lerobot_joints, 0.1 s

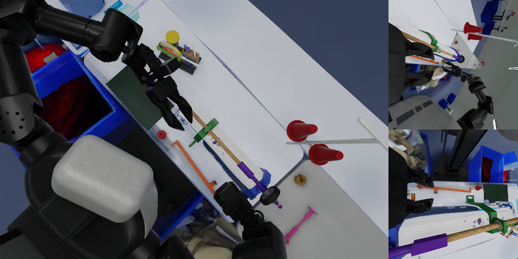R joints -18 -111 43 -146 -42 26 34, 222 -270 173, 0 37 -93, 99 -10 -4, 37. L joints -78 68 -83 -130 92 34 -28, 292 -8 332, -15 -91 -40, -90 -4 43, 35. Camera 263 -78 1104, 5 5 -100, 71 -70 0
{"right_j1.pos": -17.6, "right_j2.pos": -110.7, "right_j3.pos": 43.2, "right_j4.pos": -146.1, "right_j5.pos": -41.8, "right_j6.pos": 25.8, "right_j7.pos": 34.3, "right_grip.pos": 40, "left_j1.pos": -78.4, "left_j2.pos": 68.4, "left_j3.pos": -82.6, "left_j4.pos": -129.7, "left_j5.pos": 92.1, "left_j6.pos": 33.6, "left_j7.pos": -28.1, "left_grip.pos": 38}

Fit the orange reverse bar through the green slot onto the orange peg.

{"right_j1.pos": -12.2, "right_j2.pos": -106.7, "right_j3.pos": 52.2, "right_j4.pos": -143.6, "right_j5.pos": -35.2, "right_j6.pos": 19.7, "right_j7.pos": 25.0, "right_grip.pos": 39, "left_j1.pos": -68.3, "left_j2.pos": 74.7, "left_j3.pos": -84.7, "left_j4.pos": -132.8, "left_j5.pos": 91.0, "left_j6.pos": 18.4, "left_j7.pos": -30.6, "left_grip.pos": 39}
